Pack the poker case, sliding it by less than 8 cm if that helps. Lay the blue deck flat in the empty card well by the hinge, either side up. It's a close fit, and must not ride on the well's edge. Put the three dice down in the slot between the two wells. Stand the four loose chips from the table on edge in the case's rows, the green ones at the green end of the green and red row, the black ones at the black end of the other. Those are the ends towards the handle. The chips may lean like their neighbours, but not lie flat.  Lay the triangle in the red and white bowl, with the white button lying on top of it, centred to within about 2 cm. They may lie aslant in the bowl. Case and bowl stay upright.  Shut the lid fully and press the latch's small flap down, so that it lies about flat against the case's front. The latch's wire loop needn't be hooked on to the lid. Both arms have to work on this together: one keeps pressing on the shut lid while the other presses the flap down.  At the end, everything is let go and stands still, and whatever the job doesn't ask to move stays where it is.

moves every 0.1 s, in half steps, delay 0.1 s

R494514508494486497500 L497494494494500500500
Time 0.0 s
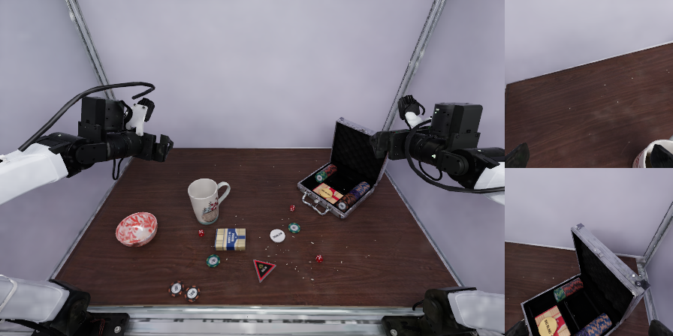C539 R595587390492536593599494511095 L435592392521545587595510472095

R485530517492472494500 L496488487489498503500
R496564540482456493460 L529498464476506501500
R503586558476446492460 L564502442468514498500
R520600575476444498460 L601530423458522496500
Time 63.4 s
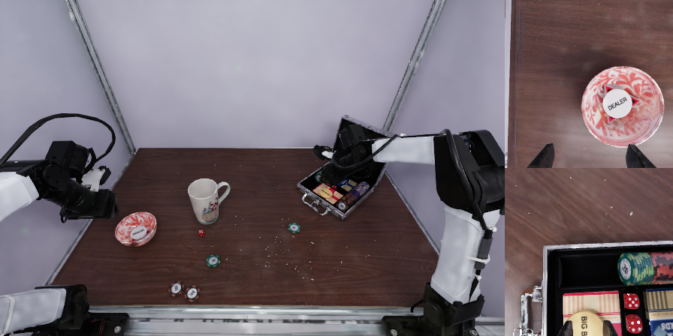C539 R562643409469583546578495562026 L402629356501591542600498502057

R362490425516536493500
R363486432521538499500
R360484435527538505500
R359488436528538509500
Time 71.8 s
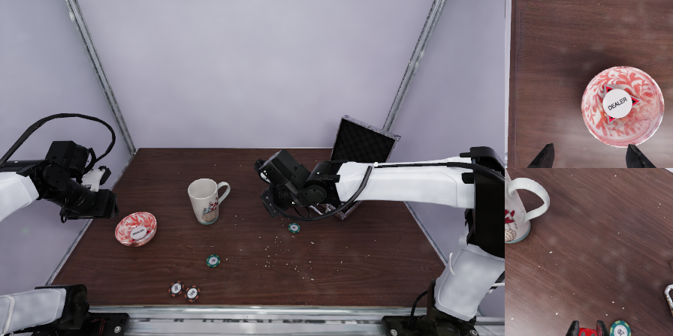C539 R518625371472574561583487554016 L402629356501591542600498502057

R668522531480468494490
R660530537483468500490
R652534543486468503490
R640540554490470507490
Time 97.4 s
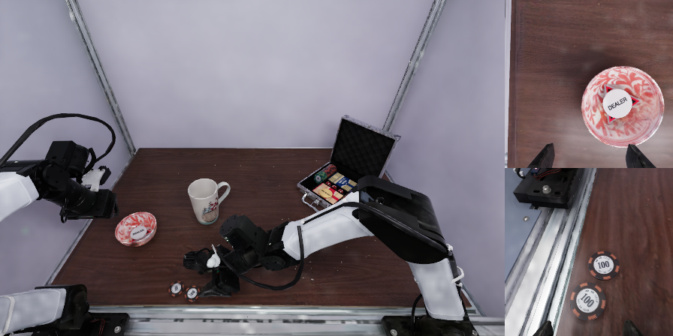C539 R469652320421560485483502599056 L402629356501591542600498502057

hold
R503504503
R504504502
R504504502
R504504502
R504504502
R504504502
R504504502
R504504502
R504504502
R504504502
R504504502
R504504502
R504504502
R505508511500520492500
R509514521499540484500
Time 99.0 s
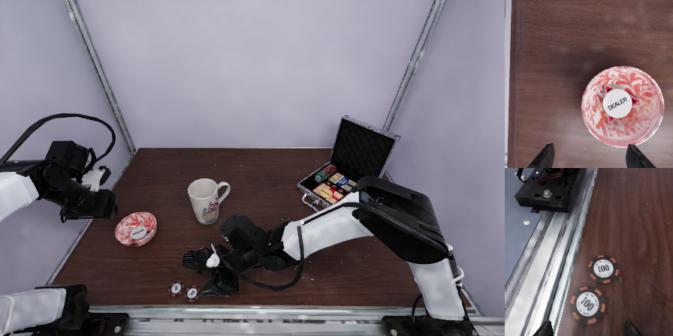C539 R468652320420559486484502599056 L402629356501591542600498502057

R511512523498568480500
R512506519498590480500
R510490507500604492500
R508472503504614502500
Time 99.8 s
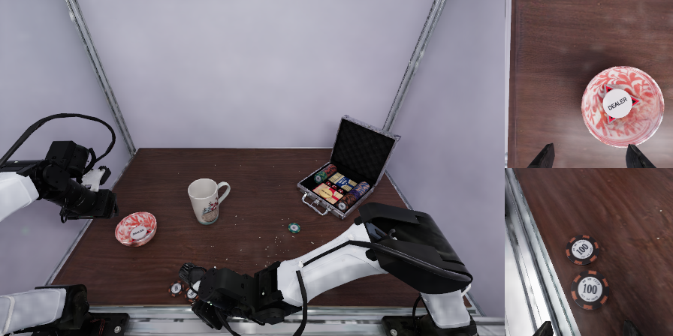C539 R469654314434565537549499587056 L402629356501591542600498502057

R494494508507530510500
R500500514506520506500
R497492514504514504500
R494488511504512504500
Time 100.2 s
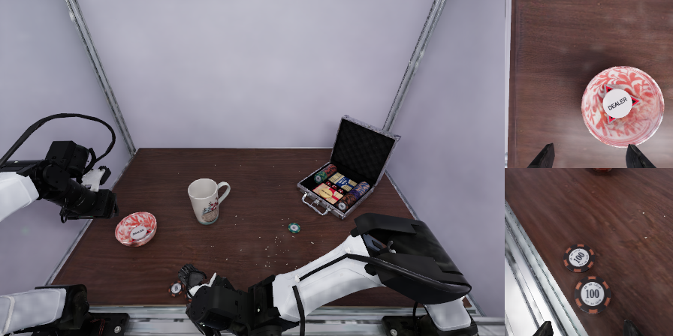C539 R469654313436561547559500581056 L402629356501591542600498502057

R494488508504510504500
R494488508504508504500
R494490506503506503500
R497496503
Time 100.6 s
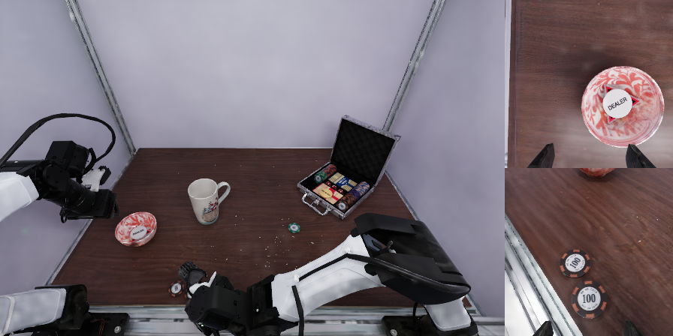C539 R468653314437559550562500579056 L402629356501591542600498502057

hold
hold
hold
hold
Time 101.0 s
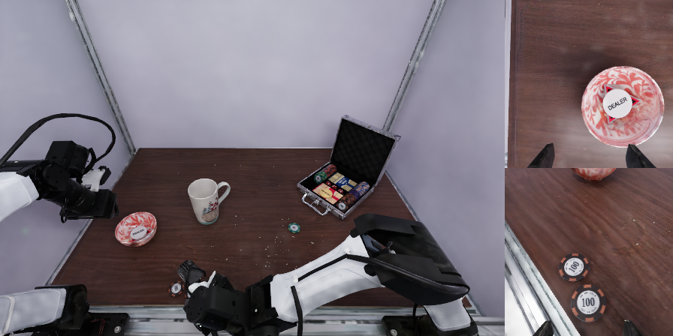C539 R468652315437559551563500578056 L402629356501591542600498502057

R487502507
R476504515500496500500
R461516526499498501500
R458530534500498503500
R468540530
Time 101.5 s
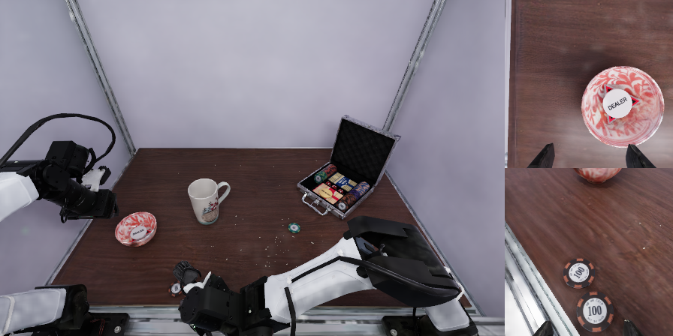C539 R464653315437558552564500577056 L402629356501591542600498502057

R481544521
R490538510499494501500
R491530503499492501500
R493520501499492501500
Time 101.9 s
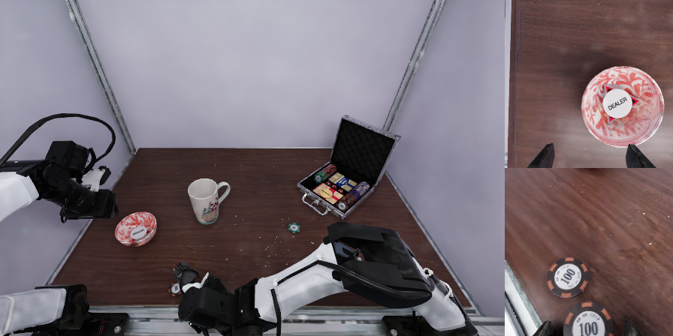C539 R463661318439559553565499576056 L402629356501591542600498502057

R494512500499492501500
R499512501499492499500
R500512500499492499500
R500512500499492499500
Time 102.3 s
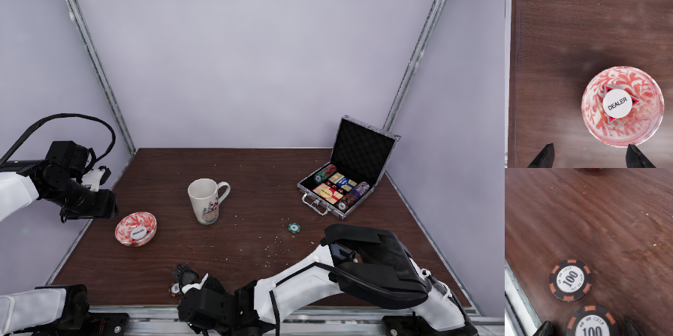C539 R462661318438558553565500576056 L402629356501591542600498502057

R500512500499492499500
R501512501499494496500
R506512503
R507512504
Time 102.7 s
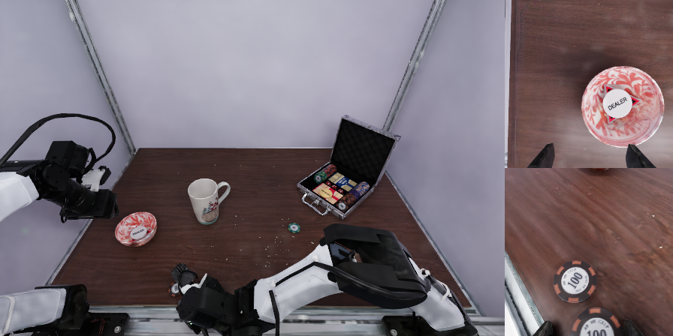C539 R461662318436558551563501578056 L402629356501591542600498502057

R508512503
R510512502
R510512502
R510512502
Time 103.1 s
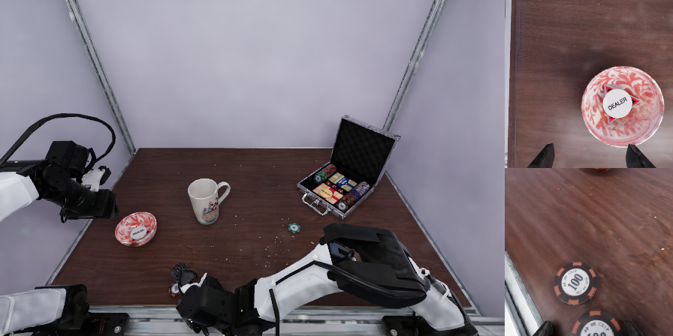C539 R461662318436558550562501578056 L402629356501591542600498502057

R510512502
R508512500
R508510500
R508510500
R508510500
R508510500
R507510502
R507508502
R507508502
R507508502
R506508500500500497474
R507508502500500497474
R506508500500500497482
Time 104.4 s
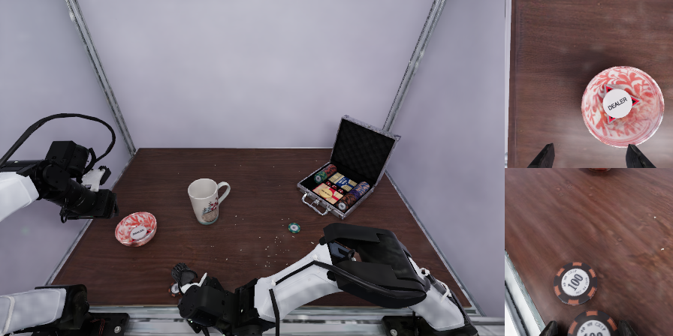C539 R461662318436558550562501578049 L402629356501591542600498502057

R506508500500500497493
R506508500500500497493
R507508502500500497493
R506508500
R506508500
R506508500
R506508500
R506508500
R506508500
R506508500
R506508500
R513496502502500490490
R521482502503498483490
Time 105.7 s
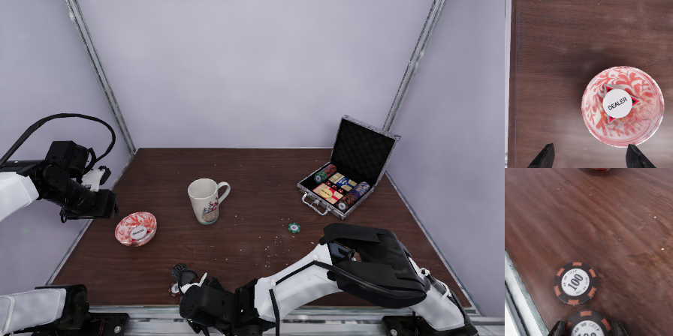C539 R461662318435558550562501578038 L402629356501591542600498502057

R560462523516492462490
R597440543528488443490
R639430570540478420490
R659422588544472408490
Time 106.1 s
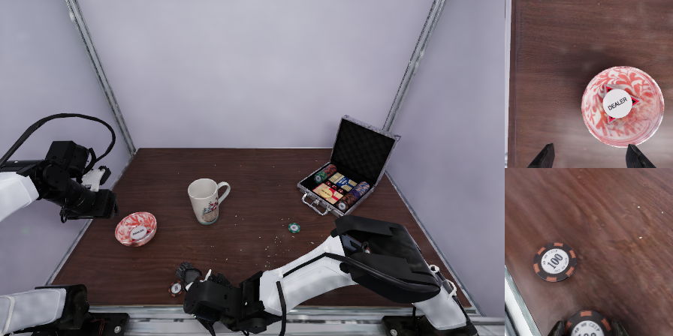C539 R470661321446567551558485580038 L402629356501591542600498502057

R661418598540464409490
R651412600534460414490
R639410596523456420490
R632412595516452424490
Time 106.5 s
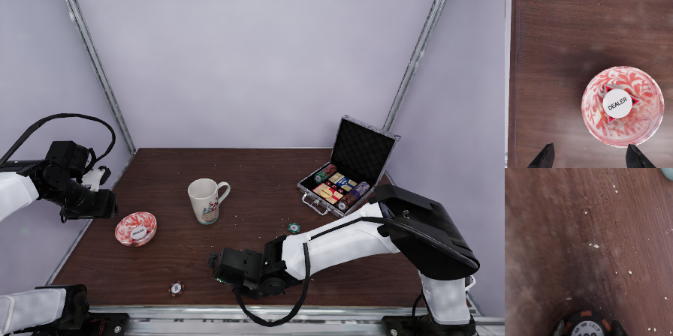C539 R499657335479581555527451583038 L402629356501591542600498502057

R629420595504448427490
R632430592496446426490
R631436591485442432490
R628442591475440436490
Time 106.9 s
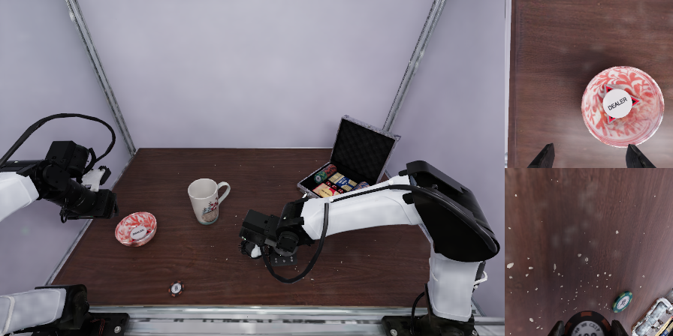C539 R521652348504585552493448585038 L402629356501591542600498502057

R627446589464438443490
R624448592457436447490
R618446597451436455490
R612446603447436462490
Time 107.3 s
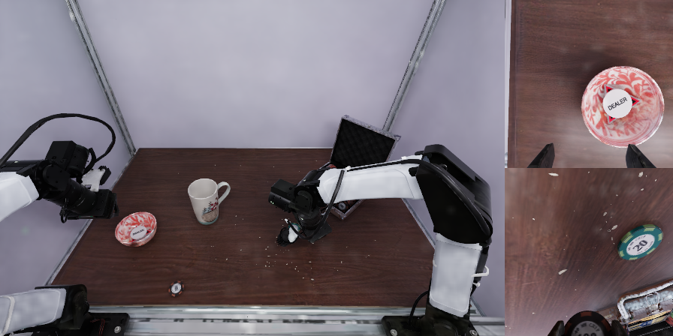C539 R551650363531589533457483588038 L402629356501591542600498502057

R604458606445442472490
R600474601445448478490
R569480589466464491490
R539478579487478501490
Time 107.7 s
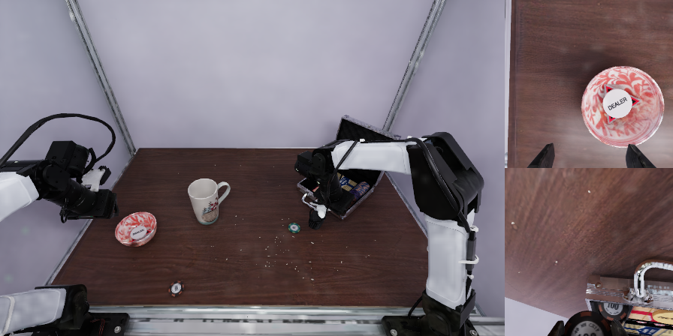C539 R572647377543590511442518579038 L402629356501591542600498502057

R504474557503486509490
R479472545510488510490
R471474536514492512490
R471476533514494512490
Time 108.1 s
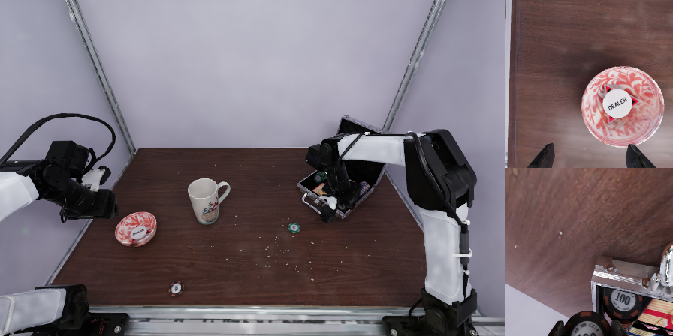C539 R579647381544589505439526574038 L402629356501591542600498502057

R471478533515496510490
R471478533517496512490
R474480533515496510490
R480486525513496507490
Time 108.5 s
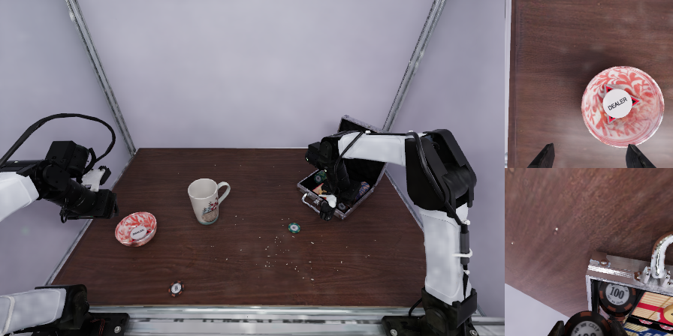C539 R578646383543590507437524574038 L402629356501591542600498502057

R484490518510498507490
R488492511507498504490
R493494504
R497494503
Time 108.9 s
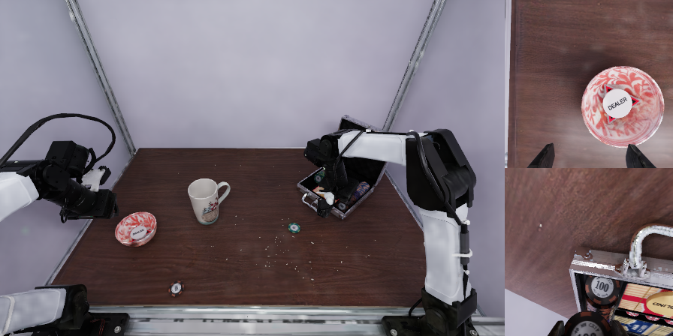C539 R576645385540591511436520574038 L402629356501591542600498502057

R500494500
R501494499
R501494499
R501494499
R501494499
R501494499
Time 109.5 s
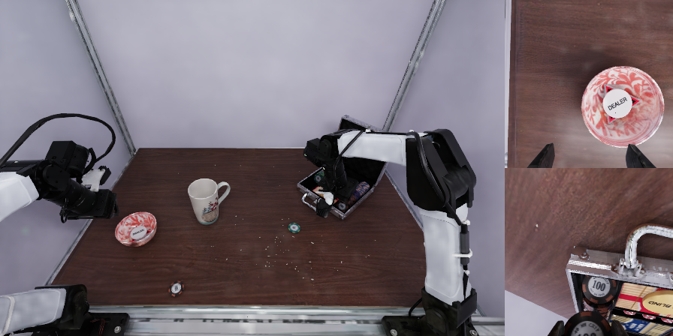C539 R575645386540591512435519574038 L402629356501591542600498502057

R503496497
hold
hold
R503502497
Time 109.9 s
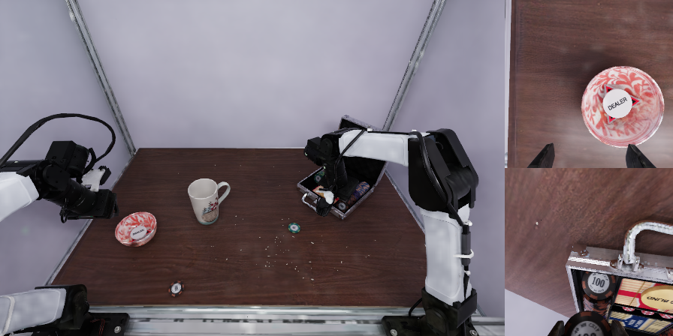C539 R575644386539591513435518574038 L402629356501591542600498502057

R503504497
R503504497
R503504497
R504520507
R507536519503500500490
R509552521
R514566520499500499490
R517568512494502497490
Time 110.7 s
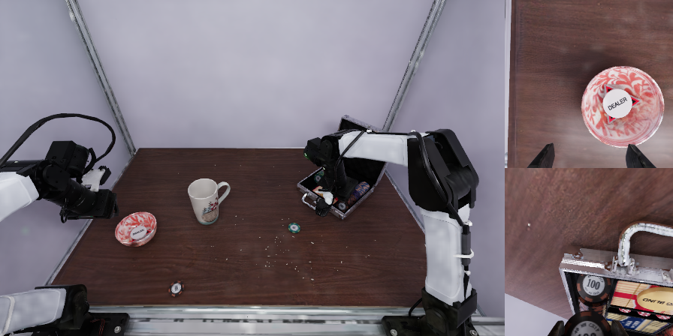C539 R575645387538591514435516574038 L402629356501591542600498502057

R520568506492502494490
R517556500492502494490
R513544499493502496490
R510532502496502496490
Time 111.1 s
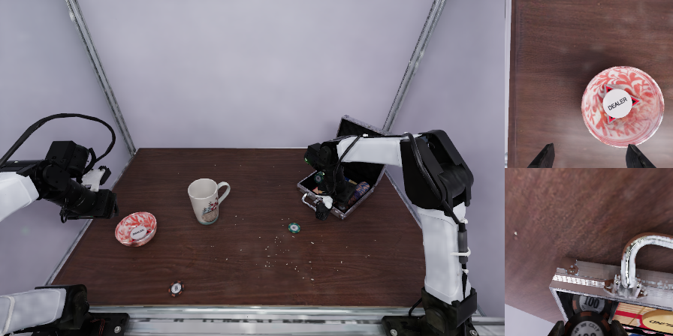C539 R576651388539591513435517574038 L402629356501591542600498502057

R510530502
R511530500494502497490
R511530500494502497490
R511528500494502497490
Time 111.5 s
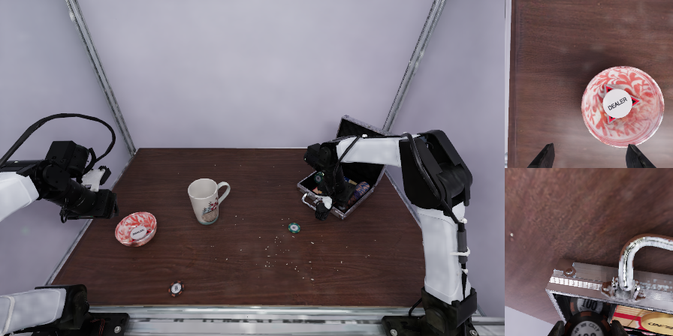C539 R576652388539591513435517574038 L402629356501591542600498502057

R509520497
R503508500
hold
R499496501
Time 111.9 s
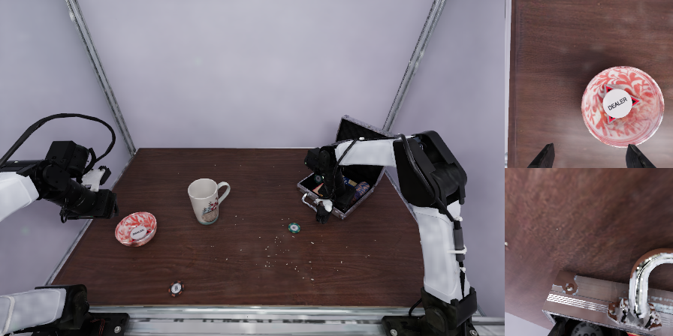C539 R578656388540591510436520574038 L402629356501591542600498502057

R499496501
R499496501
R499496501
R499496501
R499496501
R499496501
R499496501
R500496500
R499496501
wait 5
R500496500501500499514
R500496500501500499507
R500498500501500499505
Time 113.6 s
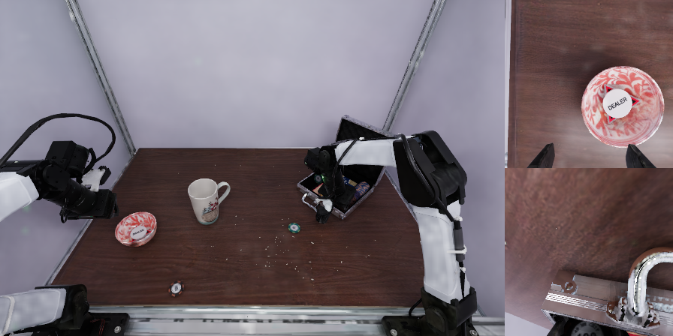C539 R578655387541591510436520574043 L402629356501591542600498502057

R497500506
R498500504
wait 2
R499482493500504500500
R498464483497506500500
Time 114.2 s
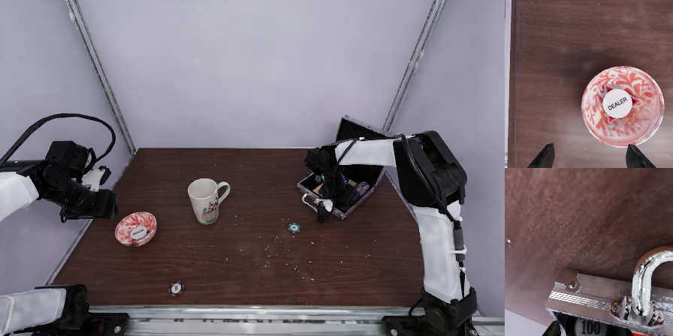C539 R578655387541591510436520574045 L402629356501591542600498502057

R465440475508514509500
R433420465521522516500
R378422445539532538500
R339434433551540556500
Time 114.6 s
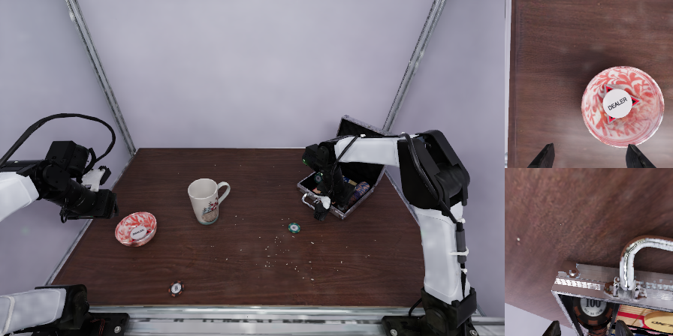C539 R573649386539591514439514578045 L402629356501591542600498502057

R325460416548546568500
R327486408542548573500
R327504411531546578500
R325510413525546581500
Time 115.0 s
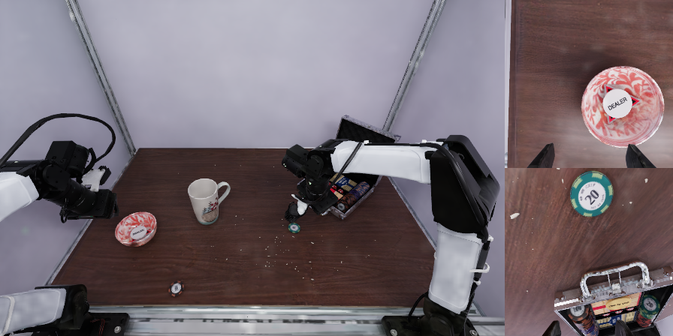C539 R548641373518593533450480584045 L402629356501591542600498502057

R321504414516542587507
R315498417511540592507
R315496414502538595508
R314496412495534596500
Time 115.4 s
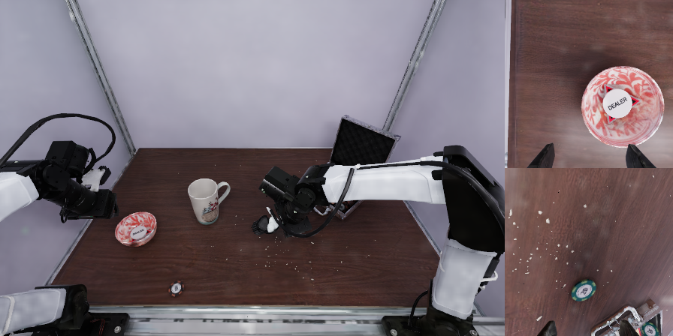C539 R527643361495591541469460586051 L402629356501591542600498502057

R314494410485530597500
R312498408477526597500
R314508404465522594500
R315518400457516588500
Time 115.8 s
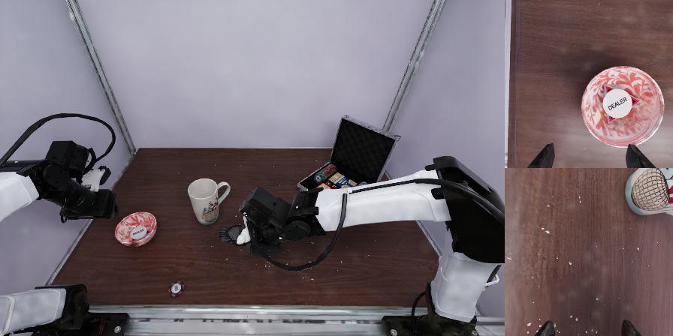C539 R499642345460582542501454589054 L402629356501591542600498502057

R320524396447510584500
R323518393442506584500
R335512403442502575500
R344504412443498568500
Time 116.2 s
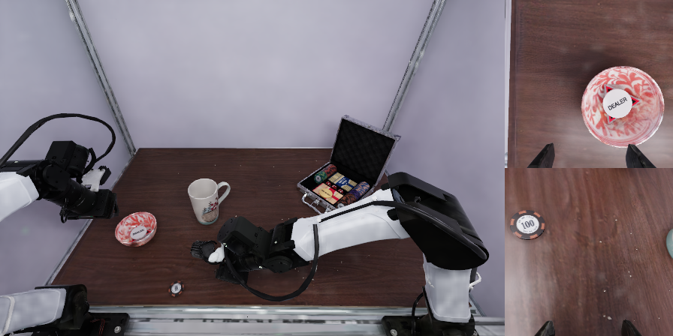C539 R477650331438573530517476595054 L402629356501591542600498502057

R374494432458496551500
R404492448472496535500
R439488465484496524500
R457484475490496518500
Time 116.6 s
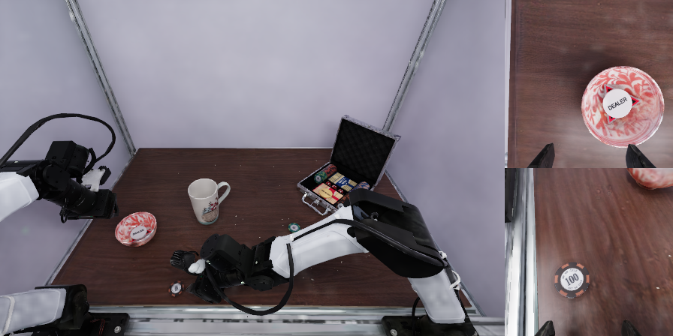C539 R462654323426564519521495598054 L402629356501591542600498502057

R472486482491496514500
R475488485493496513500
R476490487494496511500
R478490485494496511500
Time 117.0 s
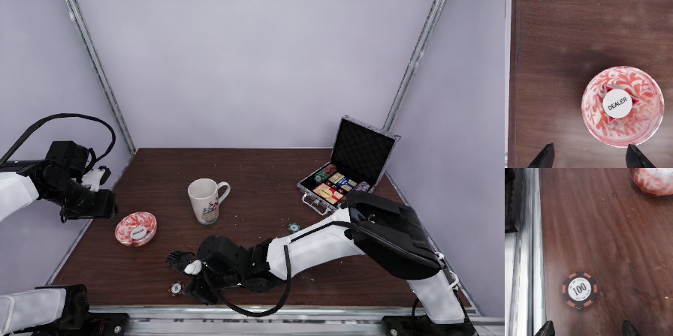C539 R460653322424563518521497598054 L402629356501591542600498502057

R480492488496498510500
R487494490496498507500
R492494491
R496496496
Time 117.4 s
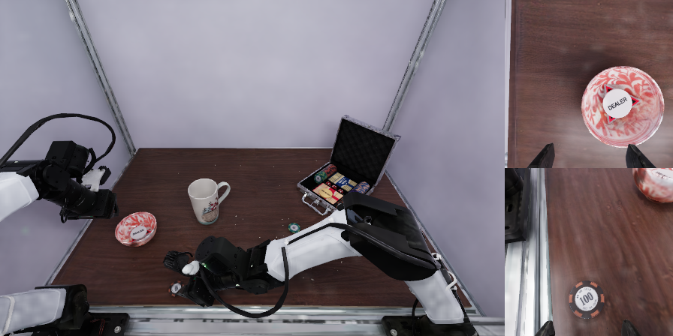C539 R458653321422560515520501598054 L402629356501591542600498502057

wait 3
R503502503
R503502503
R503502503
hold
R501502501
R501502501
R501502501
R501502501
R501502501
R503502500
R503502500
R503502500
R489506503
R474508505
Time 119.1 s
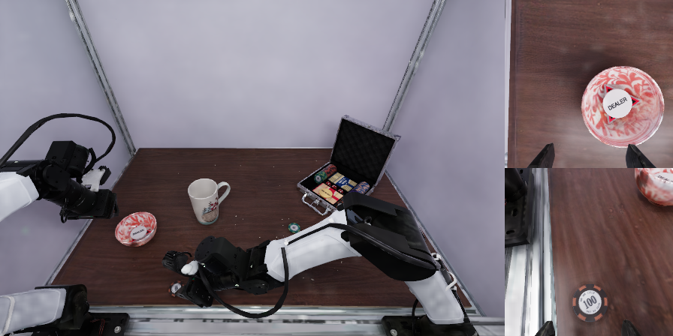C539 R457652320421559515519501598054 L402629356501591542600498502057

R457518508
R453534509501500501500
R467544506
R484550504
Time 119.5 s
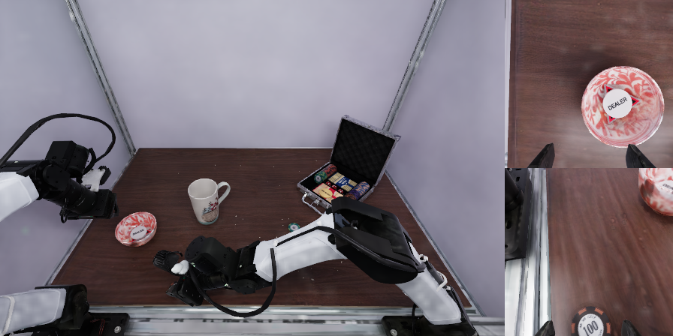C539 R451654321420558515519501598054 L402629356501591542600498502057

R499544501
R499534501501500501500
R496516501
R499512501
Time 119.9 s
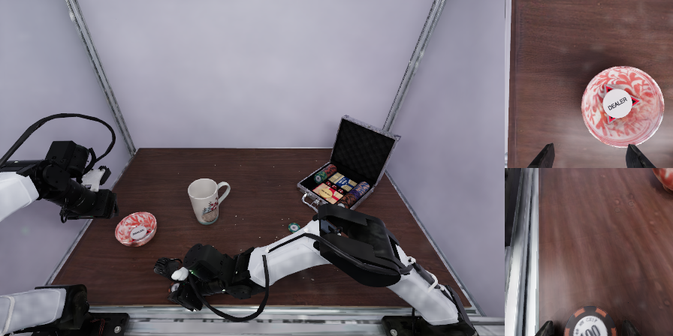C539 R450662321422560515519501598054 L402629356501591542600498502057

R501512501
R503512500
R503512500
R503512500
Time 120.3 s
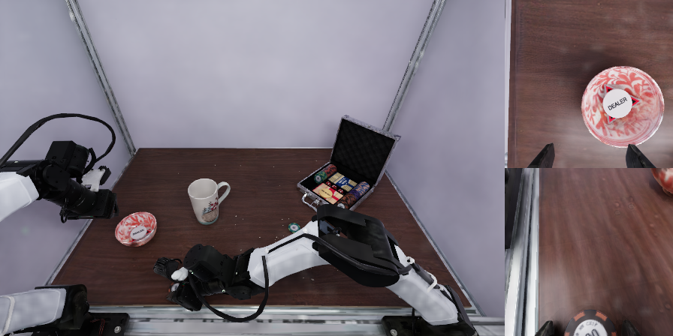C539 R450662322421559515519501598054 L402629356501591542600498502057

R506512500
R506512500
R508512500
R508512500
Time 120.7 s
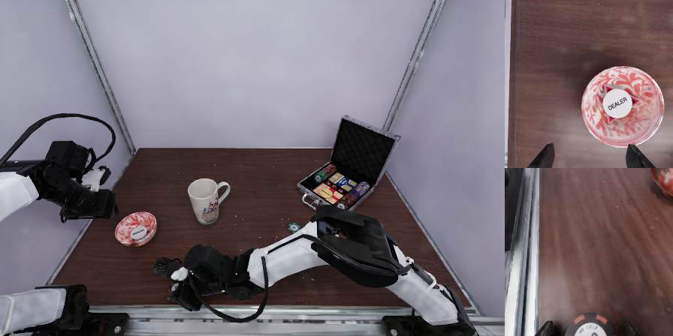C539 R449662322420558515519501598054 L402629356501591542600498502057

R508512500
R508512500
R508512500
R507510499
R507510499
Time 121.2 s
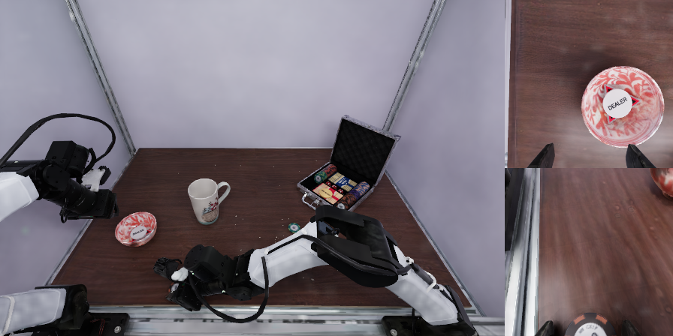C539 R449662322420558515519501598054 L402629356501591542600498502057

R507510499
R507510499
R507510499
R506510500
R506510500
R506510500
R507510499
R506510500
R506510500
R506508500
R504506502499500499476
R504506502499500499476
R506508500499500499484
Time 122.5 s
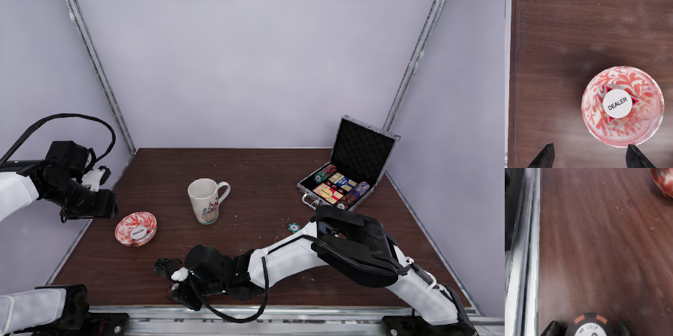C539 R449662322420558515519501598042 L402629356501591542600498502057

R504506502500500497493
R504506502500500497493
R504506502500500497493
R504506502
R504506502
R504506502
R504506502
R504506502
R504506502
R504506502
R504506502
R510496502502500493490
R517484503502500487490
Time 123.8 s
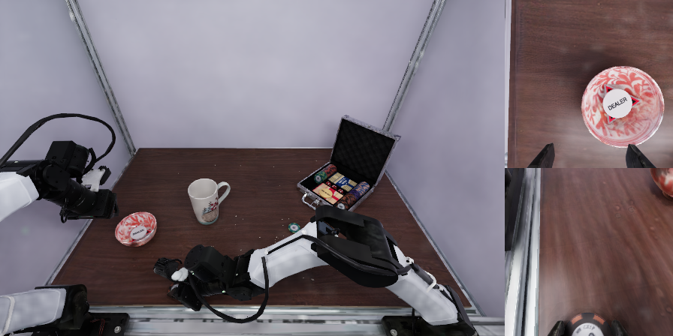C539 R449662322420558515519501598038 L402629356501591542600498502057

R555466522515500475490
R590446542529500464490
R634436565544496450490
R658430587555494442490
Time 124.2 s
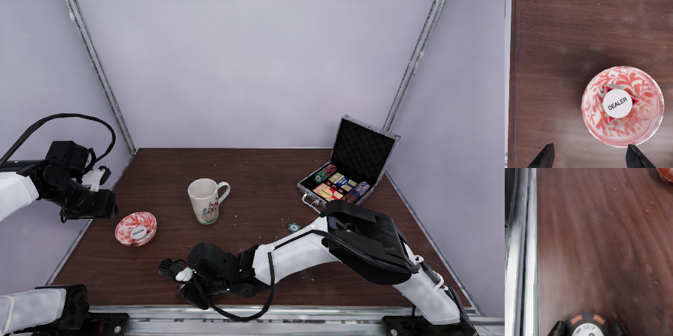C539 R455661322426565516518497598038 L402629356501591542600498502057

R663424604556488440490
R657418610554484443490
R649414604546478447490
R639408599541474450490
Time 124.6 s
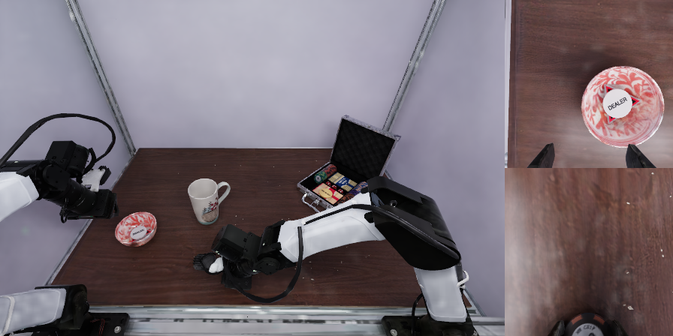C539 R487660334459586529505470595038 L402629356501591542600498502057

R635408598534470451490
R631414599528468451490
R634422599519464451490
R635430598514462448490
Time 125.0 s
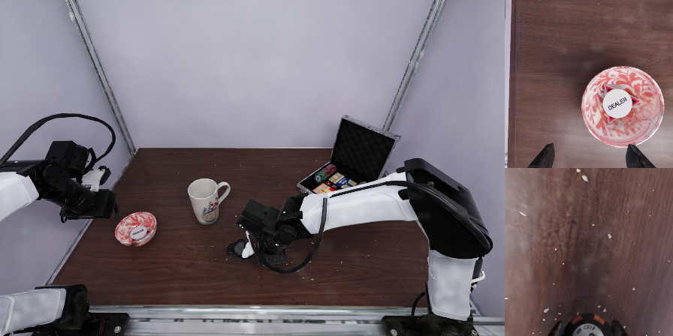C539 R512654346486593534482464591038 L402629356501591542600498502057

R635434598505458448490
R635436598501456449490
R631434602493454452490
R625430607488454456490
